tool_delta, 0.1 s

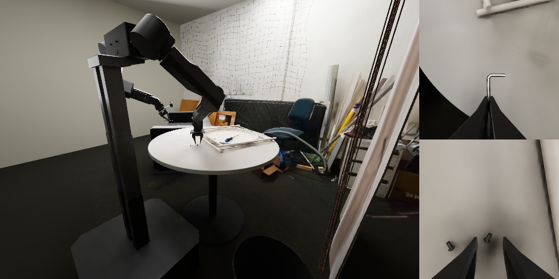R -86 386 1103, -1 100 5, 100 0 5, 31. L -352 262 1349, 48 87 11, 22 0 -98, 3. Camera 409, 0 31 95, 100 0 0

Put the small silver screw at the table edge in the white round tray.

R499498507500500500501 L500500500500500500497
